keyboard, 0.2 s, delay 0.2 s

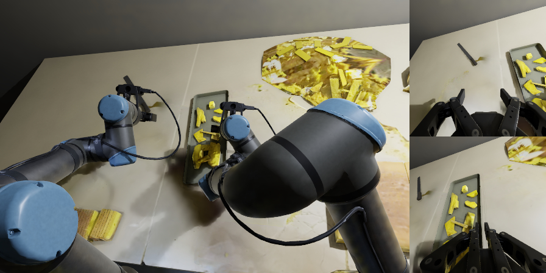R -121 888 670, -18 79 59, 96 27 -8, 18. L -432 746 682, -18 79 59, 96 27 -8, 87. Camera 937, -19 79 58, 97 23 0

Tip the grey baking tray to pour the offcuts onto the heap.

R> a1 f4 w1
